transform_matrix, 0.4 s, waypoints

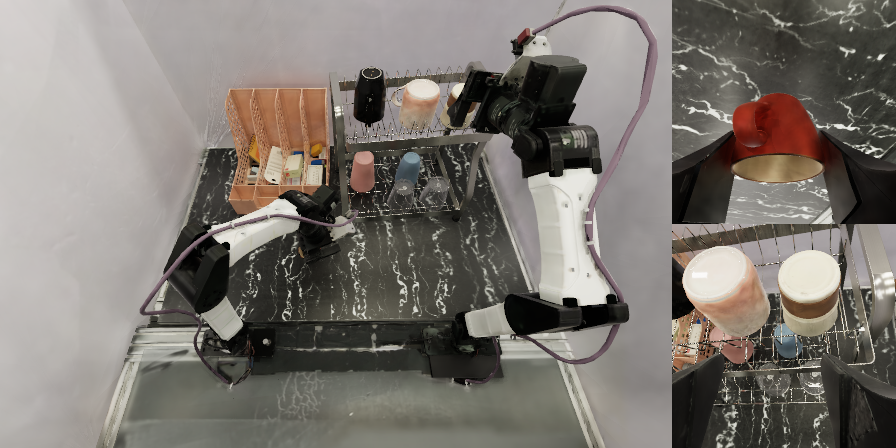R 392 -264 448, 95 10 -29, 5 -99 -16, 80. L 244 104 82, 9 -15 -98, -95 -32 -4, 63. Camera -125 11 849, 51 2 -86, 0 -100 -3
right matrix: 0.306 0.049 0.951 0.392 -0.142 -0.985 0.096 -0.264 0.942 -0.164 -0.294 0.448; gripper: 0.080
left matrix: 0.306 -0.948 0.089 0.244 -0.936 -0.317 -0.154 0.104 0.175 -0.036 -0.984 0.082; gripper: 0.063

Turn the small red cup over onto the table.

right matrix: 0.338 0.021 0.941 0.420 -0.020 -0.999 0.030 -0.286 0.941 -0.029 -0.337 0.440
left matrix: 0.351 -0.936 0.020 0.235 -0.936 -0.351 -0.011 0.118 0.018 -0.015 -1.000 0.049; gripper: 0.022
